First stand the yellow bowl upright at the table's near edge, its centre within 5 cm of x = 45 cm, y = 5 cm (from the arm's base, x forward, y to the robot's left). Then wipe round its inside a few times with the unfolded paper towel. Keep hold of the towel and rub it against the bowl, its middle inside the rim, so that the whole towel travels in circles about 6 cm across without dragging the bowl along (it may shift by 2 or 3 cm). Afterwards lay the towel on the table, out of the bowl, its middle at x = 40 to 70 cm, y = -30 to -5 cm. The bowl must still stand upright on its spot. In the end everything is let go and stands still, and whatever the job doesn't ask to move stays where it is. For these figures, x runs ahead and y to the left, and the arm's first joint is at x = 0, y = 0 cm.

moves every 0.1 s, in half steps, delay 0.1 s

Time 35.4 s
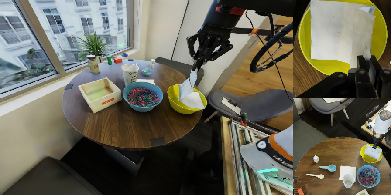C542 R549533329497600501401497516009e659461279

R409524589497498493491
R363526554499496494491
R339528525501496494491
R351526478501498494491
R370518439504500493491
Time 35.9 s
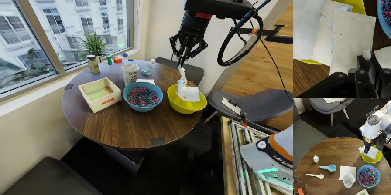C542 R535537339497600498401497515009e647461287

R425504410506502493491
R476492394505502495491
R545480405507504495491
R599474419507504495491
R645472456505504495491
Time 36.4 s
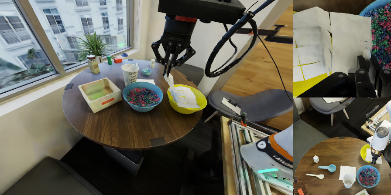C542 R523539322498600498401498513009e641462288

R671472484505504495491
R660478528503504497491
R638486561
R583498591
R532508607
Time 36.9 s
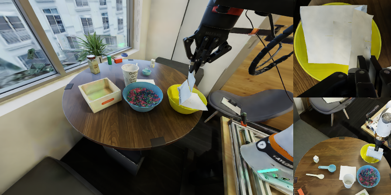C542 R546534325498600501401498515009e658460280

R464518601
R409526591
R363528554499498494491
R339530525499498494491
R351524478502498492491
